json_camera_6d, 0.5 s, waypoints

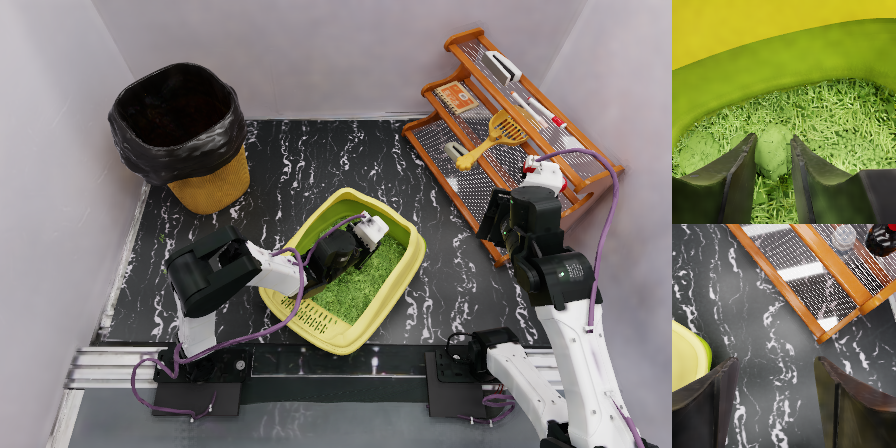R 322 -7 791, 19 -45 87, 97 19 -12, 55. L 81 39 1005, 65 -42 63, 67 71 -21, 24. Camera 956, -1 -50 -86
{"right": {"position": [0.322, -0.007, 0.791], "rotation": [0.115, -0.871, -0.478, 0.974, 0.193, -0.118], "gripper": 0.055}, "left": {"position": [0.081, 0.039, 1.005], "rotation": [0.359, -0.559, -0.747, 0.669, 0.713, -0.211], "gripper": 0.024}}

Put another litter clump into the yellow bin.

{"right": {"position": [0.322, -0.007, 0.791], "rotation": [0.115, -0.871, -0.478, 0.974, 0.193, -0.118], "gripper": 0.056}, "left": {"position": [0.031, -0.017, 0.882], "rotation": [0.293, -0.671, -0.681, 0.753, 0.601, -0.268], "gripper": 0.018}}
